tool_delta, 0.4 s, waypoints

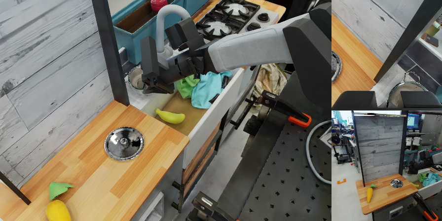R -52 570 525, -82 57 8, -11 -30 95, 5. Camera 603, 0 78 62, 100 0 0

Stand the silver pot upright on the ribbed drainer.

R499490503504498501495
